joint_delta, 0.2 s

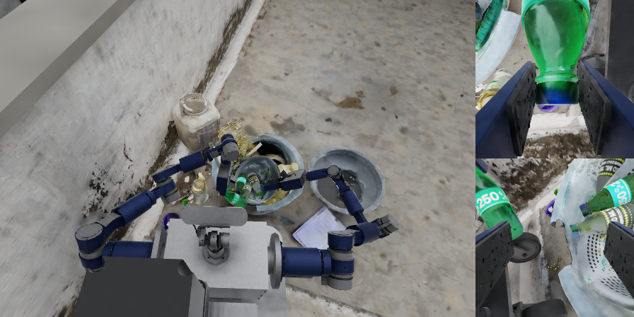R joints -61 43 55 -84 112 74 -35, 414 -205 378, 0 86 -51, 69 -37 -62, 67. L joints -149 -119 151 -57 -54 113 22, 356 9 423, -22 6 -97, -97 12 23, 28. Camera -182 -49 1554, 53 0 -85, 3 -100 2

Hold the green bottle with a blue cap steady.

R553564408403425478391501 L500500500500500500500489
